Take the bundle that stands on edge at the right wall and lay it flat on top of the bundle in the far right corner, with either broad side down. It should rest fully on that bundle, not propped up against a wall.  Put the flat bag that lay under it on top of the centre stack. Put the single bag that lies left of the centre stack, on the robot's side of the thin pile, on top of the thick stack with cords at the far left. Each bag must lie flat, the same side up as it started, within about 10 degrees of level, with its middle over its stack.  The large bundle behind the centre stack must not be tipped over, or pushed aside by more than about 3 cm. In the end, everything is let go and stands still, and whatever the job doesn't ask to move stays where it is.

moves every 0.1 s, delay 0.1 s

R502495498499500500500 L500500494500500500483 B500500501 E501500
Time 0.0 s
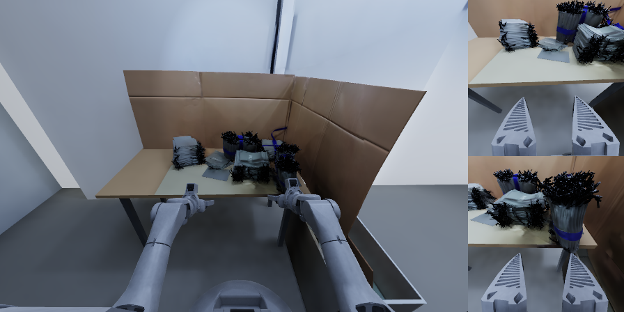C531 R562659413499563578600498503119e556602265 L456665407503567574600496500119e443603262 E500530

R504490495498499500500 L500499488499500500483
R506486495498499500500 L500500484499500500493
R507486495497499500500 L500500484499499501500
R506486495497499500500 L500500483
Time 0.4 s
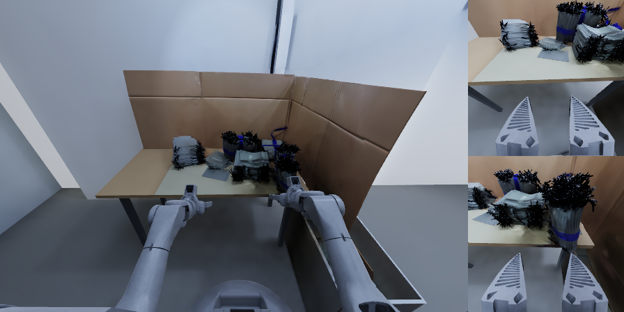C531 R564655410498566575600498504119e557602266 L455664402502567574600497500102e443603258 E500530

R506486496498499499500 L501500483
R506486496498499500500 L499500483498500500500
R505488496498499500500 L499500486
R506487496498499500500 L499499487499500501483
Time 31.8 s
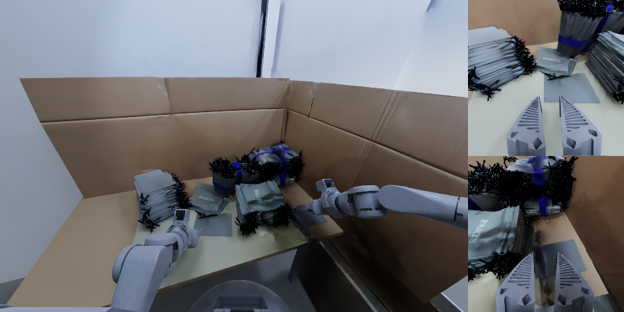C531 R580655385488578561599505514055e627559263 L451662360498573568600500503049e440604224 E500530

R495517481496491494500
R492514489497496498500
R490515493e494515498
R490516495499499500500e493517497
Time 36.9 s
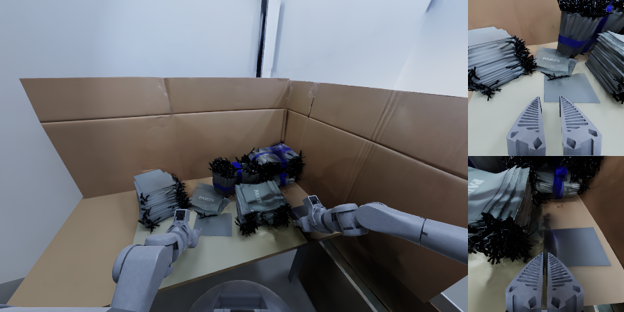C530 R572674380488581557597498522008e619574262 L451662360498573568600500503049e440604224 E500530

R506459498504500501493
R508445505507499501493
R506445508507499501493
R501446512507498502493e512478492
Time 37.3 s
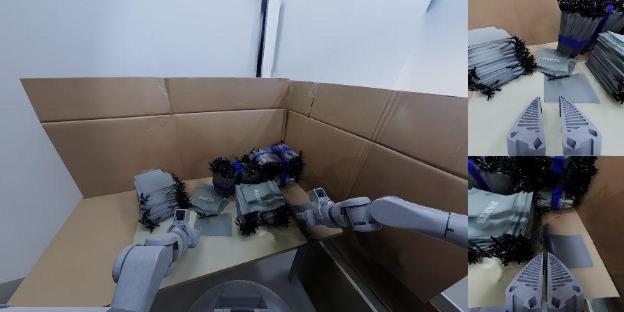C530 R573659380486577562597499523008e625566259 L451662360498573568600500503049e440604224 E500530

R497445516508497502493e508483495
R493455510505497502493
R492454513505497502493
R489451517507497502493
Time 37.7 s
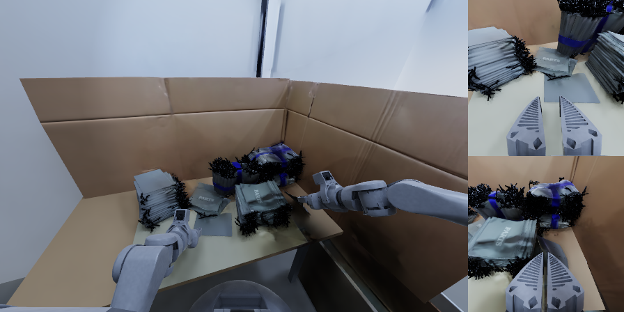C530 R571635388482570569596499526008e628559258 L451662360498573568600500503049e440604224 E500530

R485452517507496502493
R475465511506496502493e495513504
R468475507505497501493e489527505
R468498495501497502493
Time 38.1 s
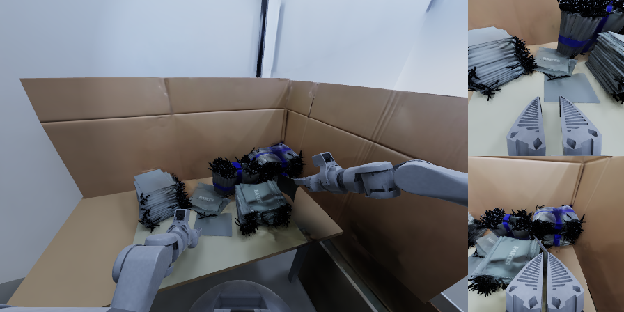C530 R565620394478563575595498530008e628558260 L451662360498573568600500503049e440604224 E500530

R465495498502497502493
R464491501503497501493e484529509
R460492499502497501493e481532510
R460499496501498502493
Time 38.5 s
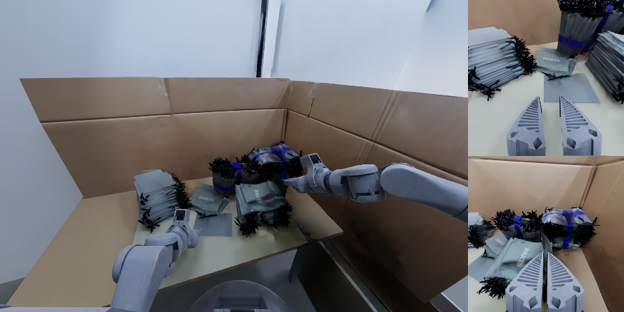C530 R552619392475561575594498533008e623568262 L451662360498573568600500503049e440604224 E500530

R460504495500498501493
R464504496
R466506496500498500493
R466512493499499500493
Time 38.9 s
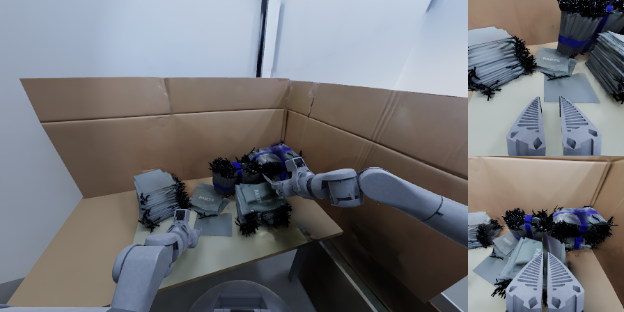C530 R538622390473562574594498535008e615578266 L451662360498573568600500503049e440604224 E500530

R467514492498499500493
R467514493497499500493
R468516494497500499493e470522509
R470514494e471521507
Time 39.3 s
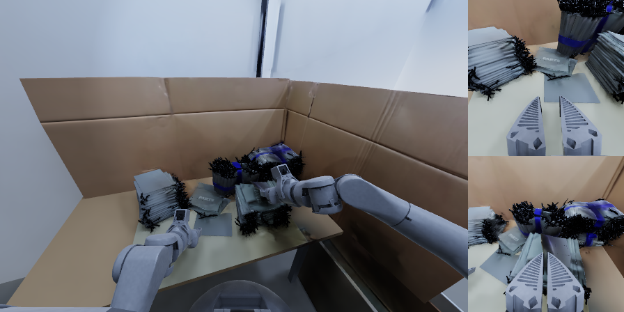C530 R525631386474565571593498536008e606586270 L451662360498573568600500503049e440604224 E500530

R474516493498500500493
R481518493497500499493
R486515496497500499493
R491507499
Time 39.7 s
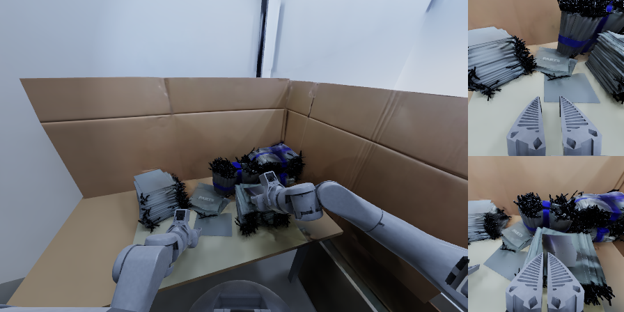C530 R517637383475568569593498536008e598591271 L451662360498573568600500503049e440604224 E500530

R493506500
R494507499499500500493
R493507498e488507499
R494506499499500500493e487508499
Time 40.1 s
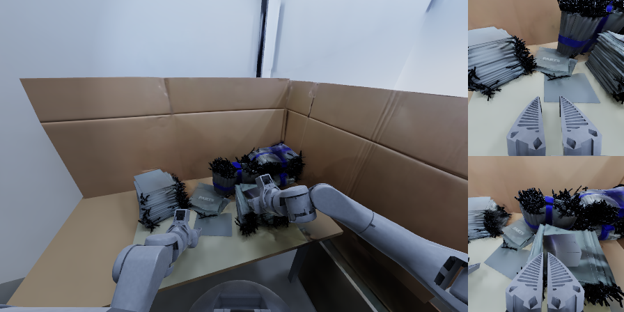C530 R515640382475569568593498536008e595593271 L451662360498573568600500503049e440604224 E500530

R494506497
R495504498499499500493
R497504499
R496504499
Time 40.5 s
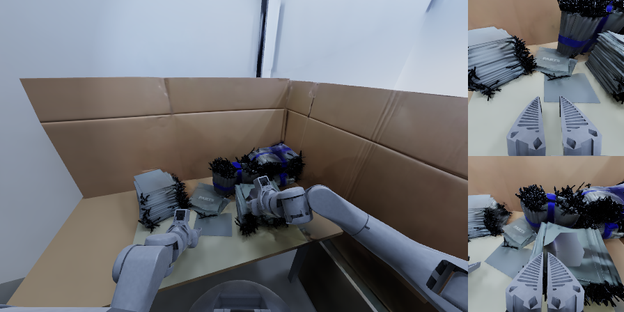C530 R513643382475570567593498536008e592595271 L451662360498573568600500503049e440604224 E500530

R496503500499500500493e490505499
R496502500e489506499
R497501499
hold
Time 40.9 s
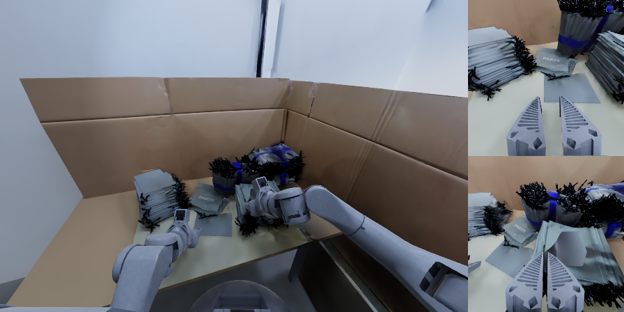C530 R512644381475571566593499536008e590596270 L451662360498573568600500503049e440604224 E500530

hold
hold
R501499501
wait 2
R500500501500500500523
R500500501500500500523
R500500500500500500519
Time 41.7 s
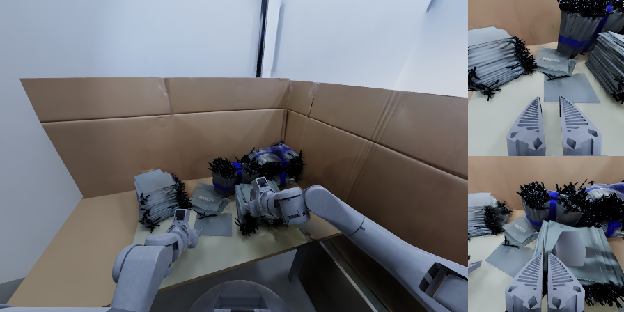C530 R512644381475571566593499536019e589596270 L451662360498573568600500503049e440604224 E500530

hold
hold
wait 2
R501484494504500501509
R502468488508500503509
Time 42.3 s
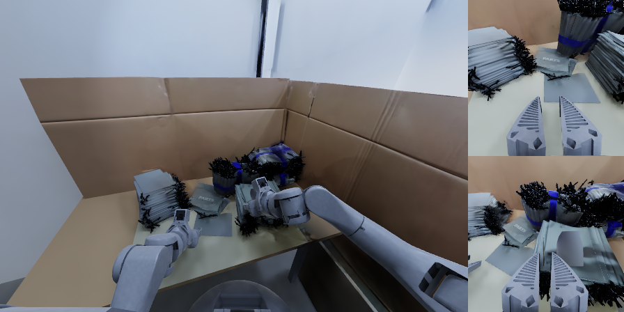C530 R512643381475570567593499536030e590596269 L451662360498573568600500503049e440604224 E500530

R503463484510500504513
R503465482510500504509e513502466
R501482487505500503506e505503477
R498500489
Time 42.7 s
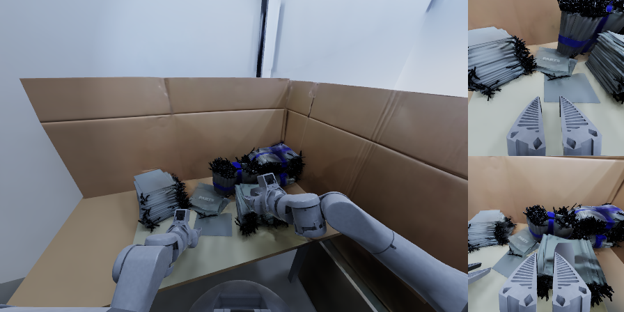C530 R513628377472559576593498536043e595596261 L451662360498573568600500503049e440604224 E500530

R499503496
R499501498
R499501499
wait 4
L499505504498500500500
L498509508497500500500
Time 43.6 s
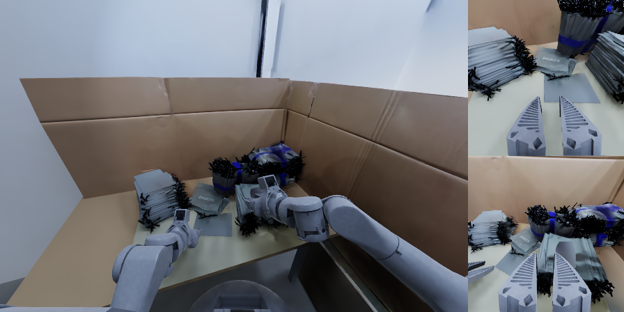C530 R513628375471559576593499536044e596597259 L451662360498573568600500503049e440605224 E500530

L497511510497499499500
L498510510497500499500
L500509509
L500505506
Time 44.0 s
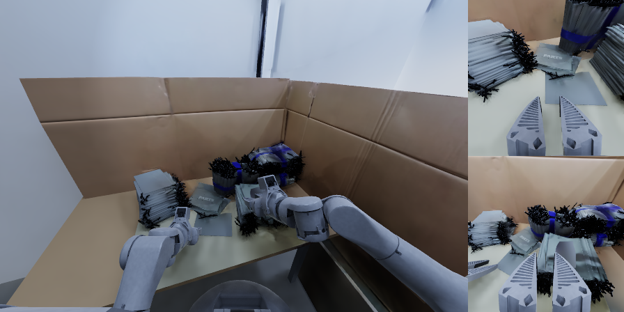C530 R513628375471559576593499536044e596597259 L449667364498576565600500503049e440606231 E500530

L500505505499500500500
L500505507498500500500
L499506507
L498506506
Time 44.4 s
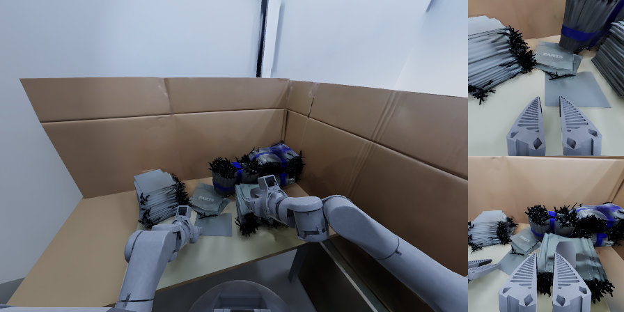C530 R513628375471559575593499536044e596597259 L449668366498577563600500503049e439606234 E500530

L498506505499500499500
L499504505499500499500
L500503505
L500504503498500500500
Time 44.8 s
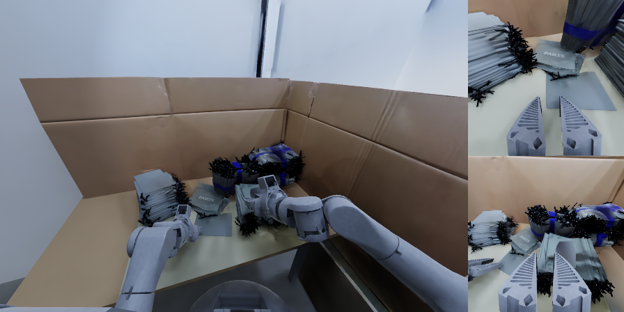C530 R513628375471559575593499536044e596597259 L448670367498578563600500503049e439606236 E500530

L500505503
L500505503
L499505502
L499504502
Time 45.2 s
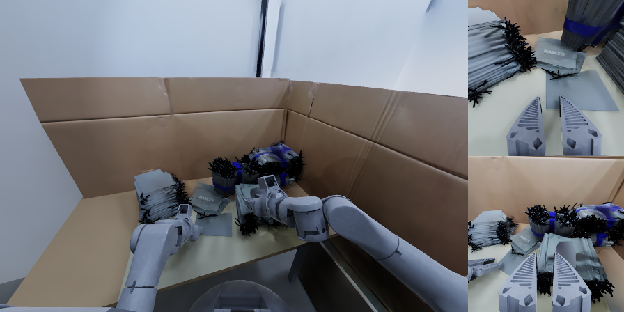C530 R513628375471559575593499536044e596597259 L448672368498579561600500503049e439606238 E500530

L499504502
L499505502
L499505502
L500505502
